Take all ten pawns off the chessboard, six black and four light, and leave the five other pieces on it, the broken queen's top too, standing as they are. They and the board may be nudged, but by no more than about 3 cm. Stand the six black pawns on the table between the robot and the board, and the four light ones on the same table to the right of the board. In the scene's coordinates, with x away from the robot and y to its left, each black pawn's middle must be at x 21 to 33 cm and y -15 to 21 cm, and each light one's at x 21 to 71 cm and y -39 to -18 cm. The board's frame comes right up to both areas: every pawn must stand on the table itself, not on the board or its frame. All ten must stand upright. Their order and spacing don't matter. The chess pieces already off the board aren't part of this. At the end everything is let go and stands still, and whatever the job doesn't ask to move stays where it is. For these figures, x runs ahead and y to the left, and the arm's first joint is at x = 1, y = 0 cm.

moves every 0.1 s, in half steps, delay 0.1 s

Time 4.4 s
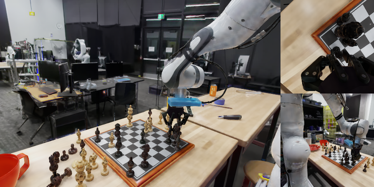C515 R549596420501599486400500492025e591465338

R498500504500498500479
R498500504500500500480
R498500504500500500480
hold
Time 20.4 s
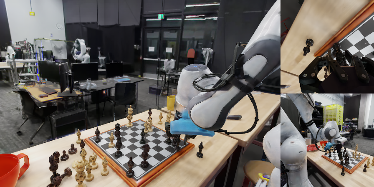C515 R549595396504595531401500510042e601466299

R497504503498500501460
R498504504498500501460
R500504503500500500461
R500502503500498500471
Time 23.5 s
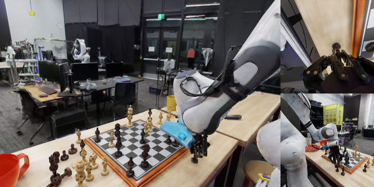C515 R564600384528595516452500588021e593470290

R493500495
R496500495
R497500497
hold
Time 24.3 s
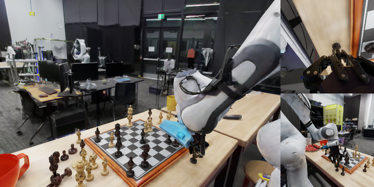C515 R563600384526595515453499588021e593470290

hold
hold
hold
hold
R500498497499500498522
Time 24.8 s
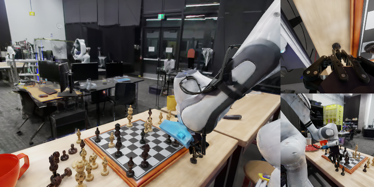C515 R563600384526595515453500588021e593470290

R500498497499500498522
R500496497499500498522
R499494498500500500520
R492472497500500500511
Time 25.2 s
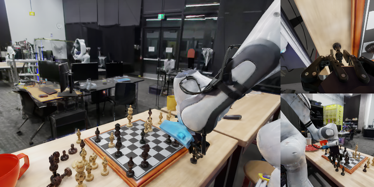C515 R563600383527595514453501588041e594470289

R485452495
R478426493501486504500
R472408492499474508500
R470400497496458514500
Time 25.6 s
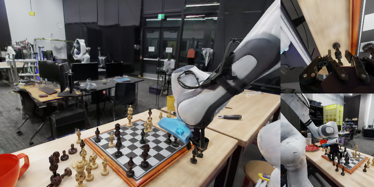C515 R560594382526596513449503586043e597472286

R472400501493446519500
R468406512489438520500
R466412519486434520500
R464422532483432520500
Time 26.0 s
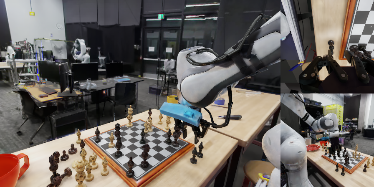C515 R555580384514598514426501567043e607474281

R459430541480432517500
R458442552478432514500
R455452561475432511500
R454464572471432507500
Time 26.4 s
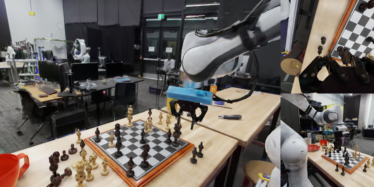C515 R550570389501600508407498537043e611472288

R455472579471432504500
R454480588470432499500
R456486592472432498500
R457496596472432495500
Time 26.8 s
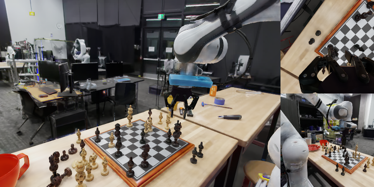C515 R544565397498600496400498507043e608466302

R458502598472432492500
R465522594472434490500
R471540592475434487500
R488564571477432483500
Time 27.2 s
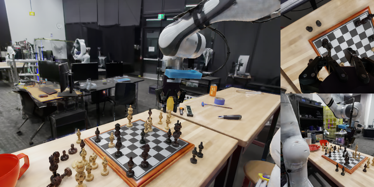C515 R537566409502598481405496468043e597464324

R504580553480432480500
R518588532484438479500
R526588517489444481500
R526558515494462484500
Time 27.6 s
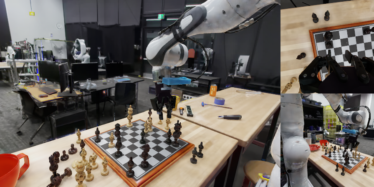C515 R536577412514595473418496443043e589466337

R522530516499478487500
R517508522505490490500
R515496524508494493500
R517494522508496493500
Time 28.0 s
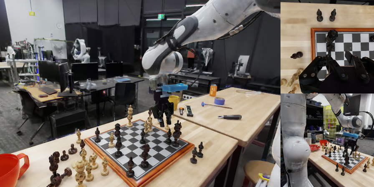C515 R537583411519594471425495434043e585467342

R517496520508498493500
R514498517506500495500
R509498511
R504500505
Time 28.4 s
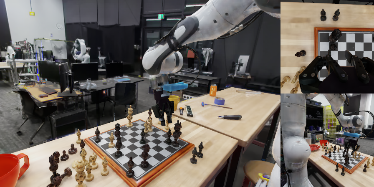C515 R539583413522594474427498432043e585467342

hold
hold
hold
hold
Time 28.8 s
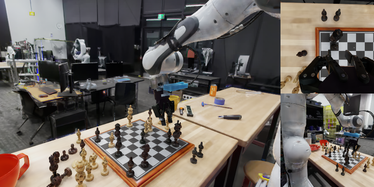C515 R539582414523594474426499433043e585467342

hold
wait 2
R505522496
R511542491
R514562485
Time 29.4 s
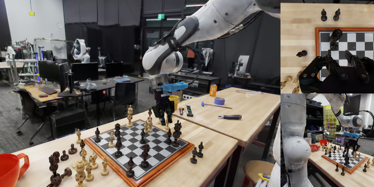C515 R539584414522594475426500433043e585467342

R518572481
R515566481
R515556484
R509536489
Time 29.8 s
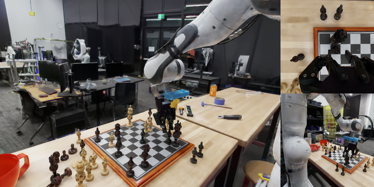C515 R541592411522594474426499433043e584468343

R508520493
R503510497
R504506499
R503506500
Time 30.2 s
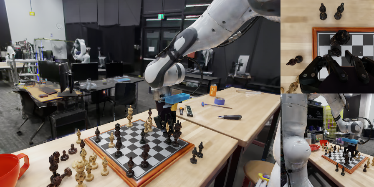C515 R542595411522594474426499433043e584468344

R504506499
R503506497502500499460
R503506497502500499460
R502504499500500500461
R500502497500500500471
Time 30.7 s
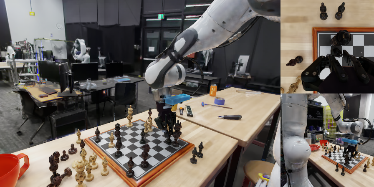C515 R542596410523594475426500433021e584468344

R499500498500500500480
R499500498500500500480
R495484504500500500480
R491468508
R485440516
R480416520
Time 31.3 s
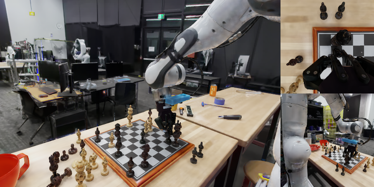C515 R541594412522594475426500433021e584468343

R474380522
R469356522
R470334499
R470324475
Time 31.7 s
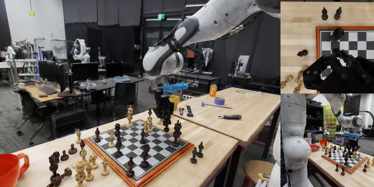C515 R538578415522594476426501433021e586467340

R488358420
R504396371
R523468341
R540526327
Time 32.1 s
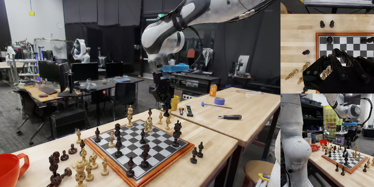C515 R537561407524594477426502433021e591465332

R551582336494502502490
R552618356497502505490
R549638383498502507490
R545646402498504507490
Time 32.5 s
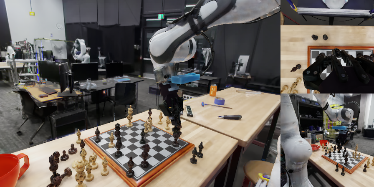C515 R545575385526593476427502432021e599463320

R535628422498504507490
R525608438498504507490
R513578454500504506490
R504560465498504504490
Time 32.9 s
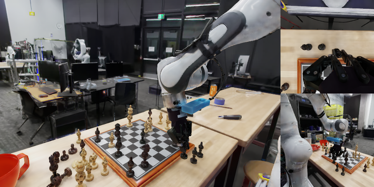C515 R552594376525594476427502432021e601463318

R496544474
R493536480
R490522485495502504490
R487512488495502504490
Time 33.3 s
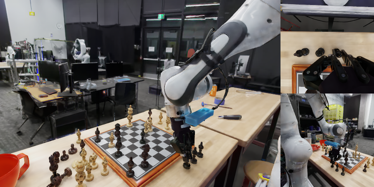C515 R553600374525594476427502432021e600463319

R485504492
R485502492
R485500492
R485500492
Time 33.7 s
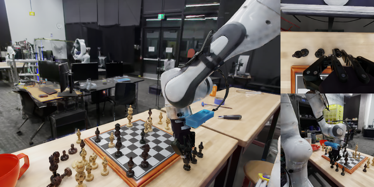C515 R553601373525594476426502432021e600463320

R485500492
R488500495
R493500498
hold
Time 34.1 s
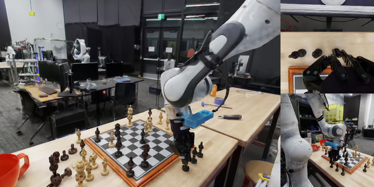C515 R552601372523594475425500433021e599463319

hold
hold
hold
hold
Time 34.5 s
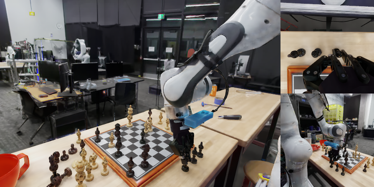C515 R551601372523594475426500433021e599463320

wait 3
R502498499500500500522
R500498494500500500522
R500496494500500500522
R500494497500500500513
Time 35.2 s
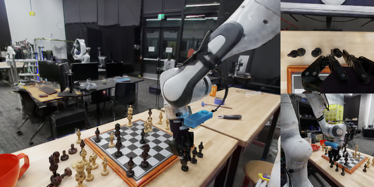C515 R551601372523594474426500433034e599463320

R496474501
R491454508
R483424514
R479402521504500502500
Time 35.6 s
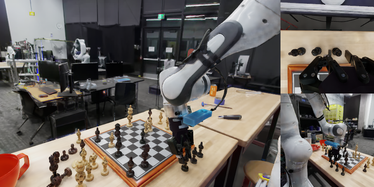C515 R550598373523594474426499433042e599463319

R461384537508500506500
R446372550511500509500
R423388570514502509500
R404410584514502509500
